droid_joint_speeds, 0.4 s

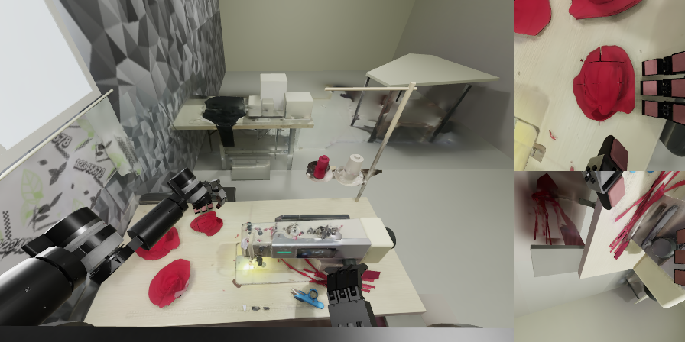R joints 56 -100 -93 -79 -7 -49 -50, 288 -292 106, 61 29 -73, 67 -69 29, 106, tips -34 87 165, 41 198 217, 36 224 192, 34 245 163. L joints 21 100 138 21 8 -55 112, 729 215 70, 49 -64 -59, -12 -72 68, 75, tips -27 -96 160, -11 -174 183, -17 -198 159, -17 -216 129. Torso joints 14. Base. Camera 107 0 884, 73 1 -68, 1 -100 -1

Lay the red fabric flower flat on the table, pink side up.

[0.00, 0.00, 0.00, 0.00, 0.00, 0.00, 0.00, 0.09, 0.000, 0.000, 0.000, 0.000, 0.000, 0.000, 0.000, 0.000, 0.000, 0.000, 0.000, 0.000, -0.01, 0.05, 0.03, -0.13, 0.02, 0.06, -0.08, 0.38, 0.000, 0.000, 0.000, 0.000, 0.000, 0.000, 0.000, 0.000, 0.000, 0.000, 0.000, 0.000, 0.000, 0.000, 0.000, 0.000]
